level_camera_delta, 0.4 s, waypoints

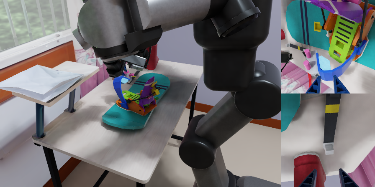R -11 505 1263, 5 81 58, -95 -14 28, 29. L -67 382 840, 25 76 61, -26 65 -71, 15. Camera 601, 0 50 87, 100 0 0

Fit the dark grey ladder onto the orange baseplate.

R502563548501500499501 L500500500500500500499
